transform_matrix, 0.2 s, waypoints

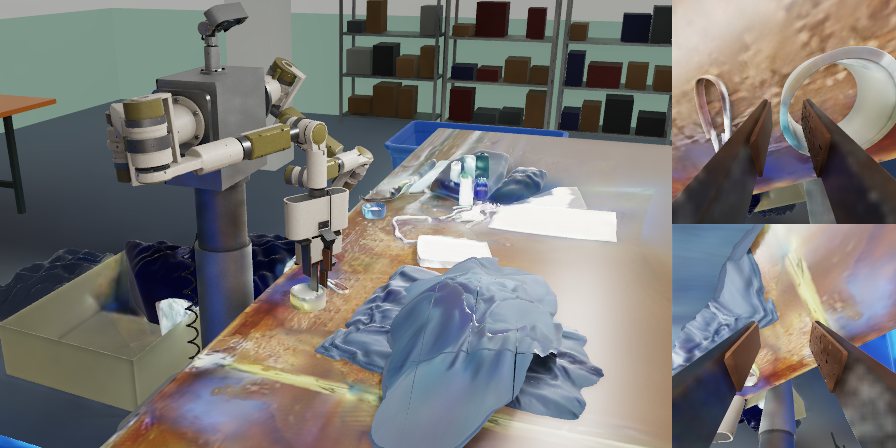R 400 -302 243, 0 0 -100, -56 -83 0, 45. L 280 14 45, -1 0 -100, -40 -91 0, 26. Camera 940 -1679 883, -32 88 -34, 94 34 0
right matrix: 0.830 -0.558 -0.002 0.400 -0.558 -0.830 0.000 -0.302 -0.001 0.001 -1.000 0.243; gripper: 0.045
left matrix: 0.914 -0.405 -0.008 0.280 -0.405 -0.914 0.005 0.014 -0.009 -0.001 -1.000 0.045; gripper: 0.026

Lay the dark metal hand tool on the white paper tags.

right matrix: 0.829 -0.559 0.001 0.400 -0.559 -0.829 0.000 -0.302 0.001 -0.001 -1.000 0.243; gripper: 0.044
left matrix: 0.871 -0.491 -0.003 0.283 -0.491 -0.871 0.002 0.061 -0.004 0.000 -1.000 0.091; gripper: 0.041
